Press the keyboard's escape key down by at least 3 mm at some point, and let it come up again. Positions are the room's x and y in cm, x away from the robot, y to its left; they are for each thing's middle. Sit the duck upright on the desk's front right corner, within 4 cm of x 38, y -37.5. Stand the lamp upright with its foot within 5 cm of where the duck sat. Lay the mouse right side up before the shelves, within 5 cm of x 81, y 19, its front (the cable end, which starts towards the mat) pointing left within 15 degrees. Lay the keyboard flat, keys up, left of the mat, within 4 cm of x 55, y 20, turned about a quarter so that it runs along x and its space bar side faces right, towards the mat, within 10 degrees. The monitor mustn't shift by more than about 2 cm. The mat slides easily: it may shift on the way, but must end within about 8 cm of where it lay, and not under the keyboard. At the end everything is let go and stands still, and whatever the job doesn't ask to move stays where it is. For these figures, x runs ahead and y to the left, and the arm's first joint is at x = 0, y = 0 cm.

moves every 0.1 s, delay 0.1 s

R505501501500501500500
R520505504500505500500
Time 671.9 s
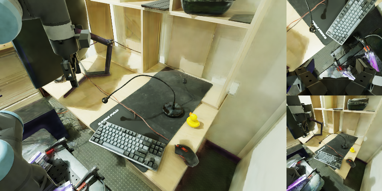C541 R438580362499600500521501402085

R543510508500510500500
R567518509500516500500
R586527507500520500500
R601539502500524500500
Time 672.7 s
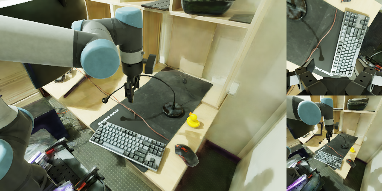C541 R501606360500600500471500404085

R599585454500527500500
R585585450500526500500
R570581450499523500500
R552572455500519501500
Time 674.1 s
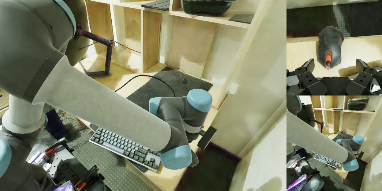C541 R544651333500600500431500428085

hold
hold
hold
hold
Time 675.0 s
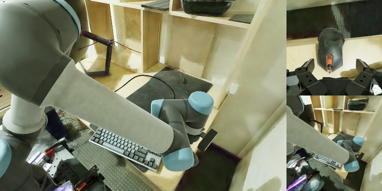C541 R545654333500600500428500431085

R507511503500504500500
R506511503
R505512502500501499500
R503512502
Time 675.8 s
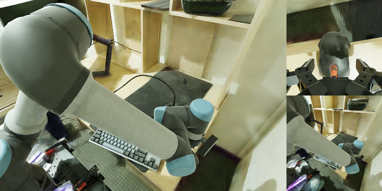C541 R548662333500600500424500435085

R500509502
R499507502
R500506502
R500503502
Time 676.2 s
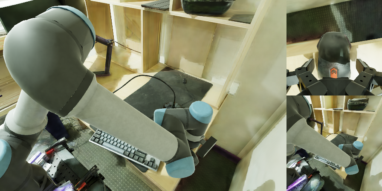C541 R548665333500600500424500435085

R500501502
R500499502
R500498502
R500496502500500500460
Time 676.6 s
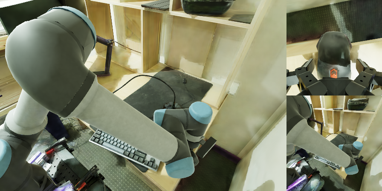C541 R548665333500600500424500435085

R500495501500500500460
R501493501500500500460
R501493501500500500460
R502492501500500499460
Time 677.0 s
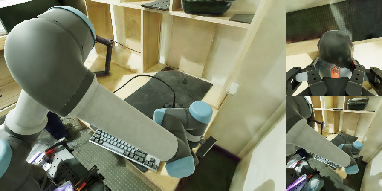C541 R548665333499600500424500435058

R502492501500500499460
R502489501500500499460
R501487501
R502484501
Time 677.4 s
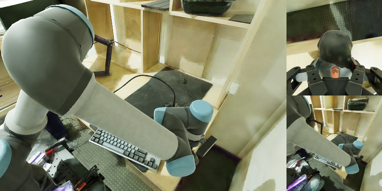C541 R548663333499600500424499435058

R502484501
R502488501
R502492501
R502495501
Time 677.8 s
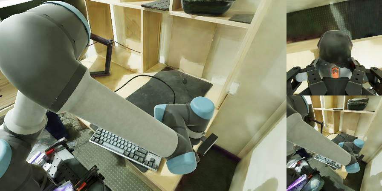C541 R548660333499600500424499435058

R502495501
R502497500
R501498500
hold
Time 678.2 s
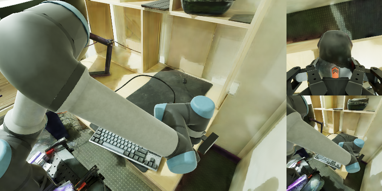C541 R548659333500600500424500435058

hold
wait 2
R502495508
R508480530500499500490
R514457561500497500490
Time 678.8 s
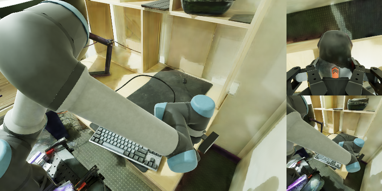C541 R549657335500600500424500435058

R514434591500496500490
R504417612500496500490
R489407621500496500490
R488438578
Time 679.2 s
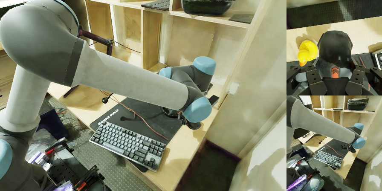C541 R552634368499600500427499431058

R479438573500497499490
R470437572500497499490
R461425584500497499490
R471451552
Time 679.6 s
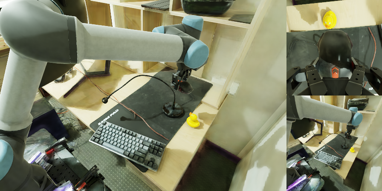C541 R544609398500600500430500429058

R486477523
R497494505
hold
hold
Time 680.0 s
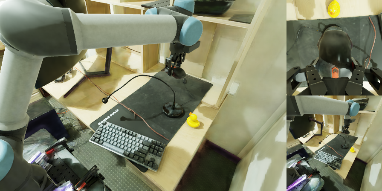C541 R538600408500600500431500428058

hold
R496507512500499500490
R482527547500498500490
R459556592500496500490
R430584629500495500490
R446563591500496501490
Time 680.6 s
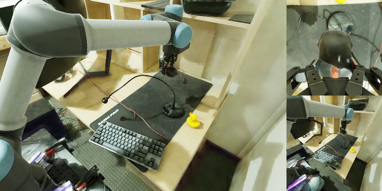C541 R526616435501600500434500425058

R428571594500496501490
R406582600500496500490
R415573587500496500490
R415566569499496500490
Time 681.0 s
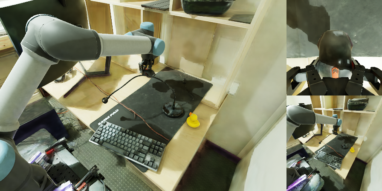C541 R501639466500600500437501422058

R420560555499497501490
R417561554500497501490
R461530523
R489511506
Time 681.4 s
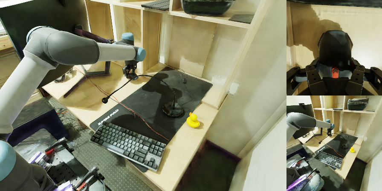C541 R475657486500600500440500420058

R499506500
R499506499
R499506499
R499504499
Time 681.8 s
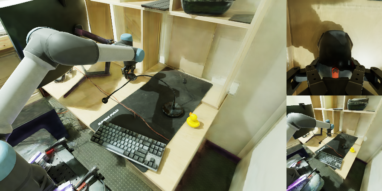C541 R474659487500600501440500420058

R499503499
R499502500
hold
R500505500
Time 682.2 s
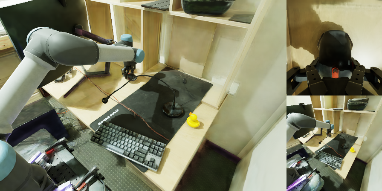C541 R473659487500600500440500420058

R500508500
R500511500
R500511499
R500508499499500500527
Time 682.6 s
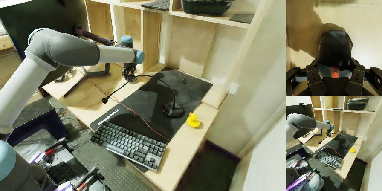C541 R473662487500600500440500420058

R500504499499500500527
R500501500500500500527
R500500500500500500521
R500495500500500500509
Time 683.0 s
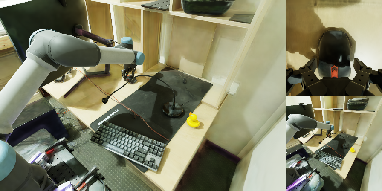C541 R473664487500600500440500420080

R501489500
R500485500
R501483501
R501482501
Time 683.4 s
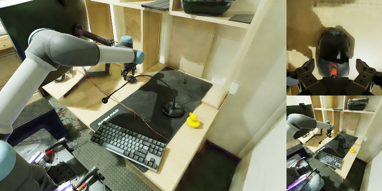C541 R473661487499600499440499420085

R501481502
R501480501
R501480502
R501485501
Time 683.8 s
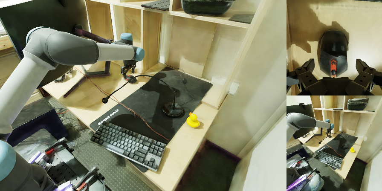C541 R473657486499600499440499420085

R501490502
R501493501
R501494501
R501495501
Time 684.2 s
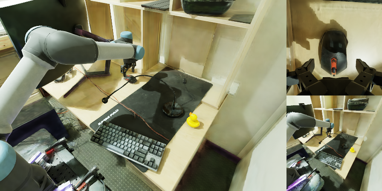C541 R473655487499600499440499420085

R501495501
R501496501
R501498500
R500499500
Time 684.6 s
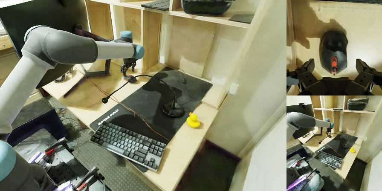C541 R473654487499600500440499420085

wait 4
R511490492
R537462468500504500500
R569426432500507500500
R590398395500511500500
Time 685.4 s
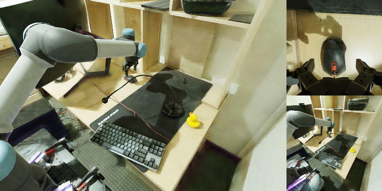C541 R481646480500600500438500421085

R561429423500507500500
R555426409500509500500
R548421392500510500500
R541432404500508500500
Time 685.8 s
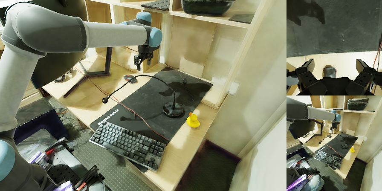C541 R504616447500600500430500429085

R525444414500507500500
R516454422500506500500
R514454421500507500500
R505481464500503500500
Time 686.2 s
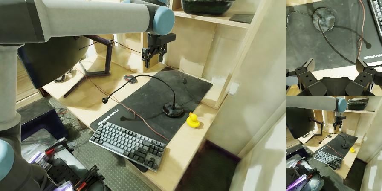C541 R514593413500600500423500436085

R501497491
R500502499
R500502499
R501502499
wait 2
R514512497500501500500
R548542486500504500500
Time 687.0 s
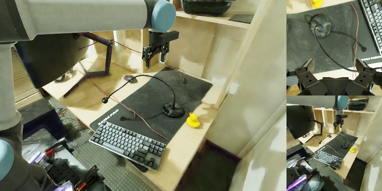C541 R515590407500600500422500438085

R588580468500507500500
R614612447500510500500
R577579460500507500500
R569581453500507500500
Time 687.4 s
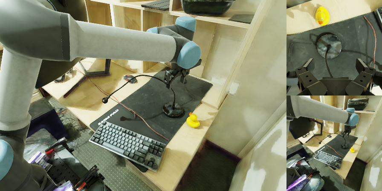C541 R544618394500600500417500445085

R560579451500506500500
R560582448500507500500
R527539474500503500500
R507510493
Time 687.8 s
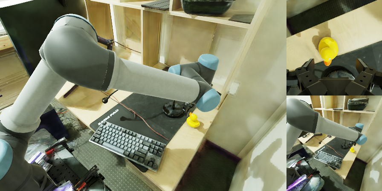C541 R564644378500600500413500451085

hold
hold
hold
R504503503500499500495
R506505506500498500495
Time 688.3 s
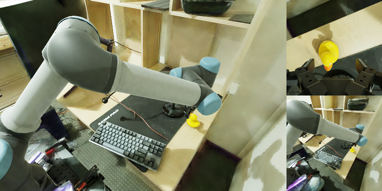C541 R565645377500600500413500451085

R507508509500496500489
R505508509500496500494
R504510508500497500488
R503511507500498500494
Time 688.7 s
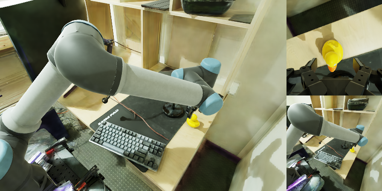C541 R568648379500600500415500448074

R501513505500498500488
R500513504500499500494
R500514502500499500488
R499514502500500500494
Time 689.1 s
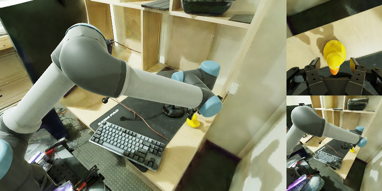C541 R568652380500600500415501447062

R499511502500499501494
R498510502500500501494
R498511502499500501495
R498510501500500500495
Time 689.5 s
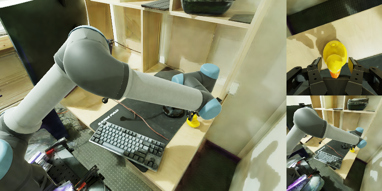C541 R568655380500600500416500446053

R499508501
R499505502
R499504501
R499502501
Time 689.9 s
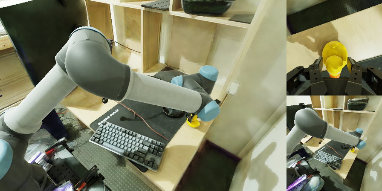C541 R568657380500600500416500446050

hold
R499500501
R499498501499500500460
R499497501499500500460
R500496501500500500460
